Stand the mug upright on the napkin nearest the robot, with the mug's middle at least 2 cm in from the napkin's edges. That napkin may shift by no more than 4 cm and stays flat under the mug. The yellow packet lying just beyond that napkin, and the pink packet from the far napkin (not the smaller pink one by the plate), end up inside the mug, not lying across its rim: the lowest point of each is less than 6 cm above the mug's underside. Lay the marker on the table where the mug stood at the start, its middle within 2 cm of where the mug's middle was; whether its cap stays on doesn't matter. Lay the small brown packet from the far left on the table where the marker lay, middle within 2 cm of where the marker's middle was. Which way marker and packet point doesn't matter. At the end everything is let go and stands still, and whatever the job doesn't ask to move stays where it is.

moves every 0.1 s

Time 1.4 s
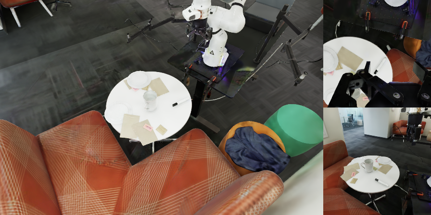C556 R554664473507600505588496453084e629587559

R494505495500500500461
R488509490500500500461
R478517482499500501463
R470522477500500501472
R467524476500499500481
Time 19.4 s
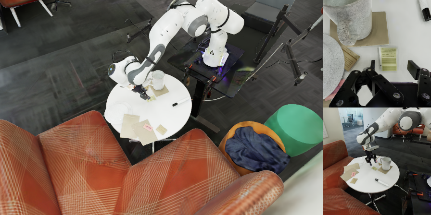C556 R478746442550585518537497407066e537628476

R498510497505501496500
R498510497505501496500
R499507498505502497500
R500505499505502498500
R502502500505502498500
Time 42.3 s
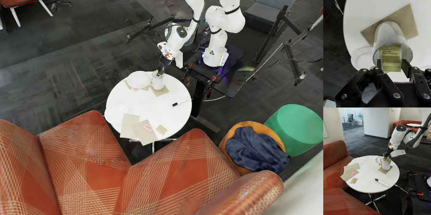C556 R495724473462592504493502400044e575577508

R492521498
R494518498
R495514498
R496513497
R497512497
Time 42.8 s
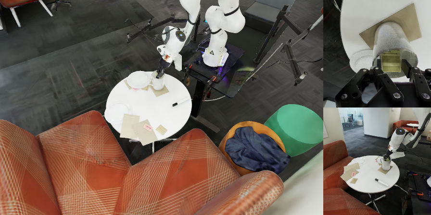C556 R494729474461592504493502400044e570580502

R497511497
R498511497
R498510497
R498508498
R498506498
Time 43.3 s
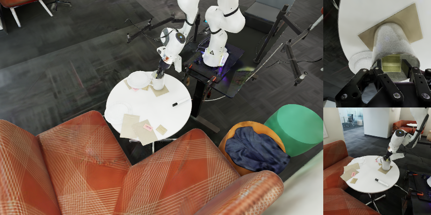C556 R494732473461592504492501400044e568582500

R499504498498499498514
R499503498498499498506
R500503498498499499506
R499503499
R500503500
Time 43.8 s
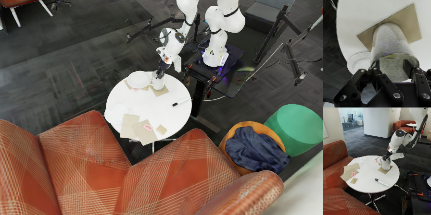C556 R493733473462592503493500400050e567583499

R500502500
hold
hold
hold
hold
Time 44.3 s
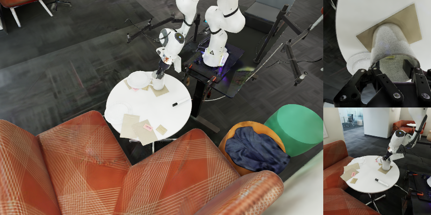C556 R493733473462592502493500400050e567583498

hold
hold
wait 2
R500489500
R500478500
R501468501
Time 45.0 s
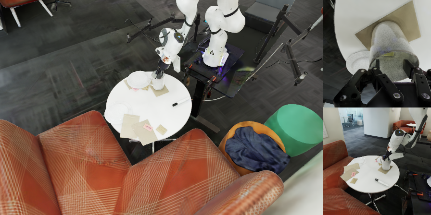C556 R492731472462592502493499400050e568582499

R505461503
R507454495501502501500
R508450486501505502500
R509466473502506503500
R509485465502507503500
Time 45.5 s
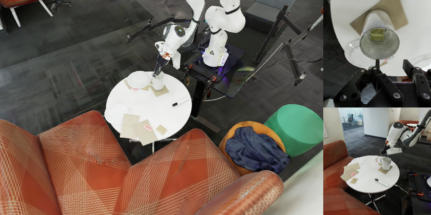C556 R489718467459591502489497401050e576577507

R508502462502508502500
R503509470502507501500
R498514468503508502500
R495518466503508502500
R493521460503509503500
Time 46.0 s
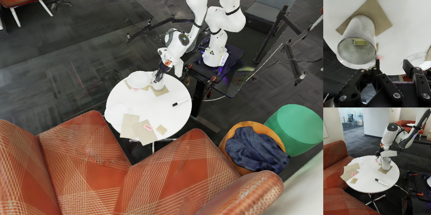C556 R491719452455589505481496402050e576579500

R495519466502508502500
R494521464503508502500
R494521463503508502500
R494522459503509503500
R496519465502508502500
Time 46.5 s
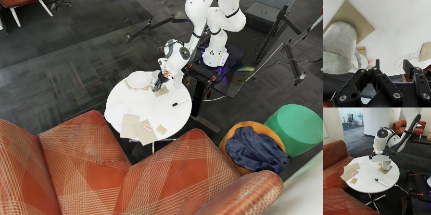C556 R489725438452587509473496404050e573585488

R496521464502508502500
R496522463503508502500
R495523459503509503500
R497520466503508502500
R498522464503508502500
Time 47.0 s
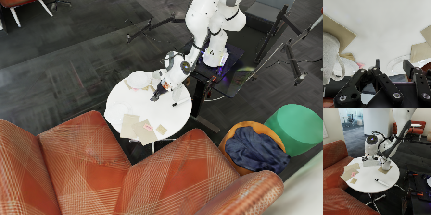C556 R487730424450585514466495406050e571592476

R498523463503508502500
R497524459503509502500
R499522466502508501500
R500523464502508501500
R500524463503508501500
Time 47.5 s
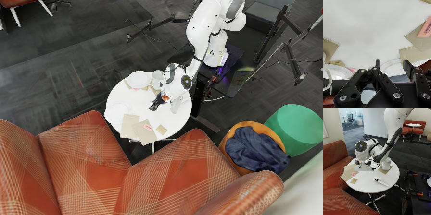C556 R485735411447583518459494409050e570601467

R499525459503509502500
R501523465503508501500
R502525464503508501500
R502526466503508500500
R502525467503508500500
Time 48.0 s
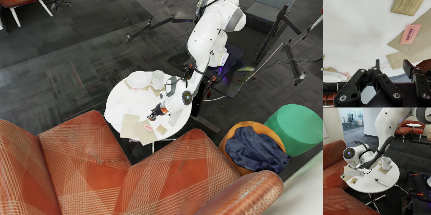C556 R483739398445580523453493412050e570611458

R502524470502507499500
R504522477502506499500
R505520482502506498500
R506518486502506498500
R507516488502505497500
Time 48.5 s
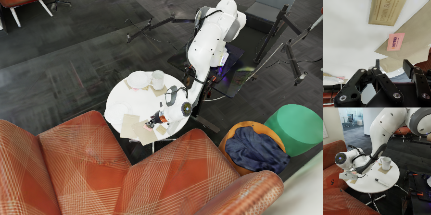C556 R481744388443578526449492414050e569622453

R509516490502505497500
R510515492502505497500
R510515493502504496500
R511516494502504496500
R511515496502504496500
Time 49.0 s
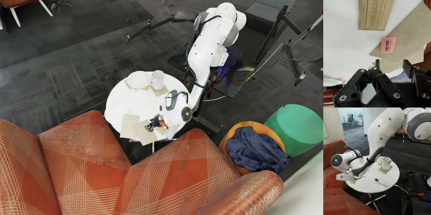C556 R480745384443577528447491415050e568627451

R511514499503504496500
R512513501502503495500
R513512503502503495500
R513512504502503495500
R513511505502503495500
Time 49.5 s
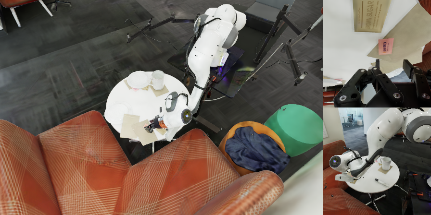C556 R480746383443577529446491416050e568630450

R513512505502503495500
R511510503502502495500
R507507502502500496500
R502503501
hold
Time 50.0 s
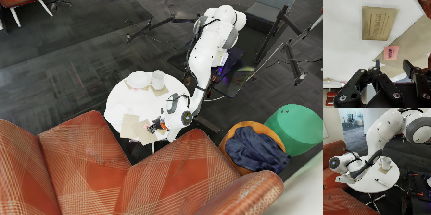C556 R483748384446578531444495417050e568631450

R498499501
hold
hold
hold
hold
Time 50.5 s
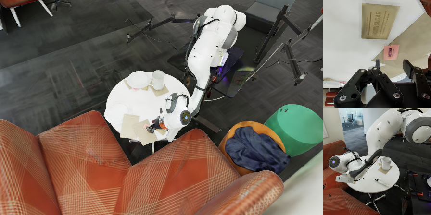C556 R483748384447579531445496417050e568631450

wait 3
R499506500500497501500
R499511499500494501500
R498513499500493501500
R497515498499493501500
R497514499499493501500
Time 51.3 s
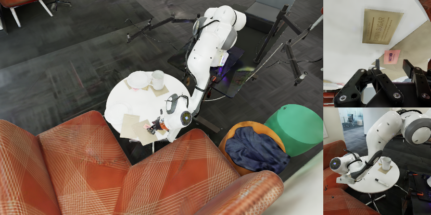C556 R483752383447579530448497415050e568632450

R496512499499494502500
R495511500499495502500
R494510500499496502500
R494509500499497502500
R494509500499497502500
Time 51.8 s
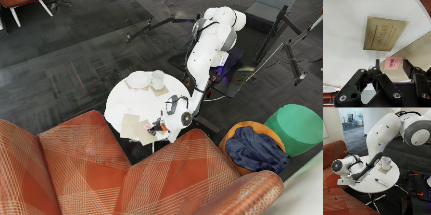C556 R484755384446579529450497414050e567634449

R493506499499497502500
R493504498498497502500
R492503498498497502500
R492502498498497503500
R493502498499498503500
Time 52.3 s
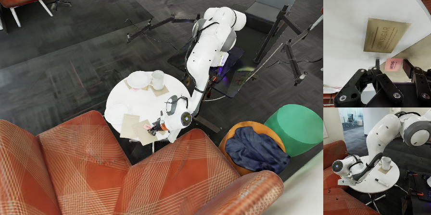C556 R484756384446580528450497413050e567634449

R494502498499498503500
R495502499
R497502499
R499502499499500501460
R501501500499500501460
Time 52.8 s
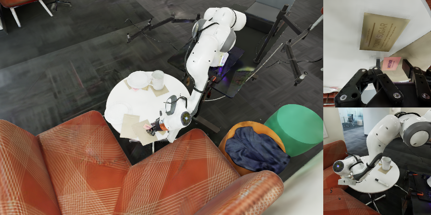C556 R482756383444579526452495412043e567635449

R502502500499500500460
R503503503500501500462
R503503503500501499468
R503503503501501499468
R503503503501500499468
R503503503
R503503503
R503503503
R503503503
R503503503
R503503503
R503503503
R503503503
R503503503
R503503503
R503503503
R503503503
R503503503
R503503503
R503503503
R503503503
R503503503
R503491504500499498490
R503479505499497496490
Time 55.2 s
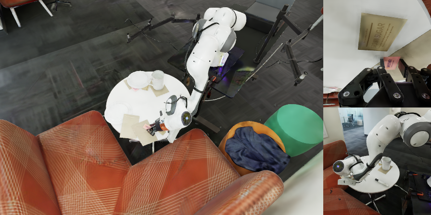C556 R482756383444578526452494412032e567633450

R506464518497491491490
R507448530495486486490
R508439546494482482490
R510435557493480480490
R513447546495484484490
